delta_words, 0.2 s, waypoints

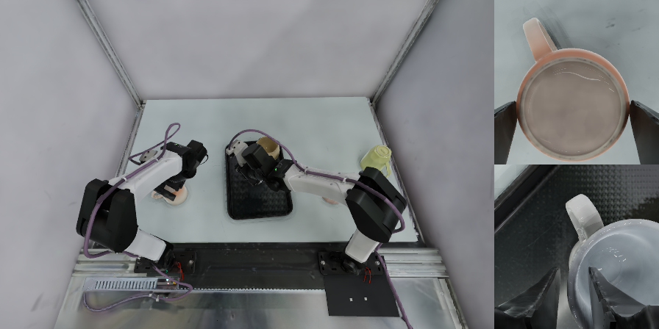R -13 768 417, -46 70 54, 65 -14 75, 22. L -293 762 372, -68 71 19, 28 2 96, 83. Camera 854, -2 86 51, 100 2 0

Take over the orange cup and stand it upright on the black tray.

R right 3 up 25 near 12 tipnear 3 cw 1 tipright 1 open 1 L right 14 up 26 near 5 tipnear 1 cw 2 tipright 4 close 41
